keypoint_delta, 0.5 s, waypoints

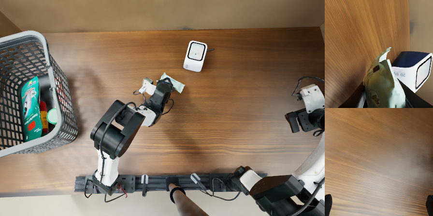R 487 678 205, 14 87 47, 90 -31 31, 103. L 20 862 406, 22 49 84, 22 -87 45, 27. Camera 912, 0 95 31, 100 0 0

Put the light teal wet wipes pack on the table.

R500500500500500500500500500 L504517498495509498497500500
